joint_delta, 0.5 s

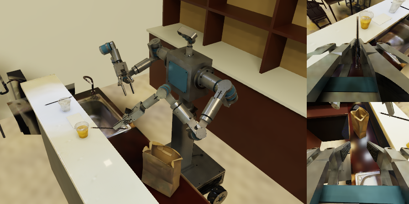R joints 162 -89 -84 -84 63 131 -32, 422 -82 389, 9 73 -68, 99 -13 -1, 48. L joints -146 -76 133 -105 -39 86 -21, 642 144 353, 59 -45 -68, -61 -80 0, 4. Torso joints 28. Base. Camera 1169 1315 1393, -46 -68 -56, -83 56 0

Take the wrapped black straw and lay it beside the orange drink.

R500500500500500500500502 L501495501502526501481496 B500500500
